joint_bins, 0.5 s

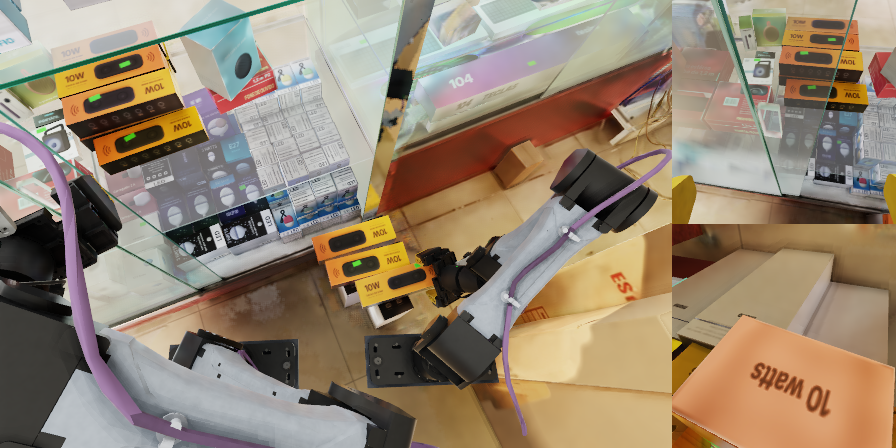R joints -44 154 39 20 -28 22, 187 -232 255, 26 40 -88, -87 -31 -39, 72. L joints 68 39 65 -65 32 25, 146 290 797, 73 41 -54, 48 -88 -2, 93. Camera -1 -1 1137, 35 -2 -94, -4 -100 1

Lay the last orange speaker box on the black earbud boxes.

129 129 129 127 128 130 87 128 128 128 128 128 128 255
